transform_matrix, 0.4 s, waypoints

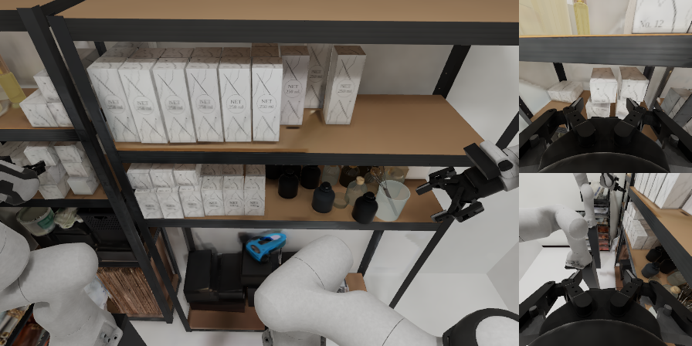R 180 -621 321, -1 77 -64, 100 0 -1, 85. L 438 601 225, 94 15 -30, 16 -99 0, 85. Camera -326 -200 869, 75 1 -66, 1 -100 0
right matrix: 0.005 1.000 -0.008 0.180 0.641 0.003 0.768 -0.621 0.768 -0.009 -0.641 0.321; gripper: 0.085
left matrix: 0.297 0.157 0.942 0.438 0.047 -0.988 0.150 0.601 0.954 0.000 -0.301 0.225; gripper: 0.085

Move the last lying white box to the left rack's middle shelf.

right matrix: 0.001 1.000 -0.006 0.180 0.642 0.005 0.766 -0.621 0.766 -0.005 -0.642 0.320
left matrix: 0.292 0.162 0.943 0.439 0.051 -0.987 0.154 0.603 0.955 0.003 -0.296 0.226
